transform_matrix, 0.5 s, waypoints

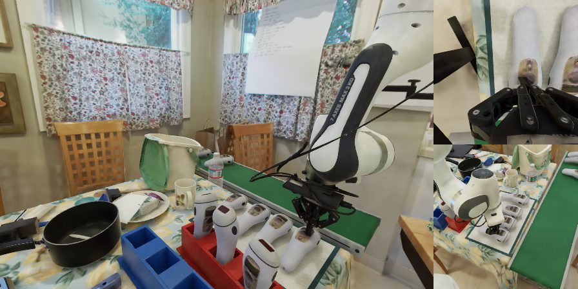R 408 -77 73, 2 0 -100, 93 -37 2, 0. Camera 456 521 471, 39 -88 -27, -91 -41 4
matrix: 0.367 0.930 0.021 0.408 0.930 -0.367 0.003 -0.077 0.011 0.018 -1.000 0.073; gripper: 0.000

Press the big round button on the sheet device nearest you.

matrix: 0.366 0.931 -0.001 0.421 0.931 -0.366 0.001 -0.083 0.001 -0.001 -1.000 0.099
